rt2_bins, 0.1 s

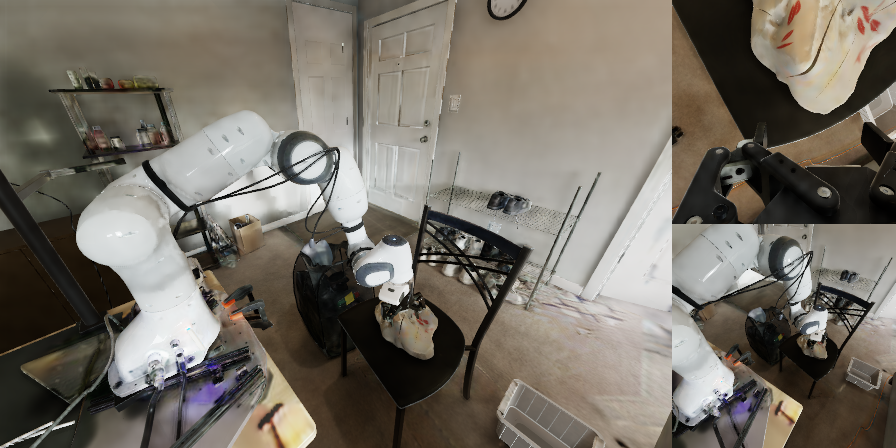R 582 -235 -105, 13 -10 -99, 84 -52 17, 88. Camera 22 -560 608, 56 69 -46, 76 -65 -4

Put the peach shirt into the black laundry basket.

0 128 128 128 128 128 128 0
